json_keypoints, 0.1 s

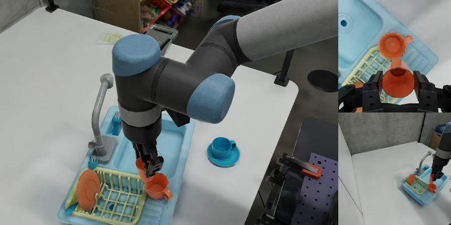R 465 134 258, -1 0 -100, -81 58 1, 38. Camera 215 508 887, 31 -61 -73, -89 -46 0
{"arm": {"points": [466.0, 133.6, 377.6, 488.7, 117.0, 257.4, 441.3, 151.0, 257.8]}}

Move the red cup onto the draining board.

{"arm": {"points": [461.5, 140.7, 382.6, 468.7, 135.2, 262.6, 452.2, 147.0, 262.7]}}
